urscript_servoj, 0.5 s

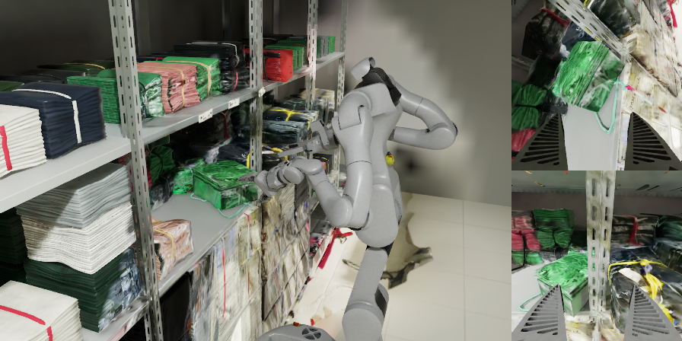R joints -142 5 8 -167 4 -24 6, 361 -264 227, 94 -2 -35, -2 -100 0, 119. L joints 94 43 31 -151 50 41 -33, 419 17 133, 73 -44 -52, -64 -18 -75, 113. Camera -263 1664 870, 35 -87 -34, -93 -37 0
servoj([-2.4815, 0.0823, 0.1378, -2.9068, 0.0701, -0.4263, 0.1053]) # right
rq_move(3) # right
servoj([1.6387, 0.7585, 0.5406, -2.6375, 0.8759, 0.7174, -0.5827]) # left
rq_move(15) # left

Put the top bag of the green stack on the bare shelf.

servoj([1.0608, 0.6282, 0.9434, -2.3754, 1.2440, 0.5899, -1.0509]) # left
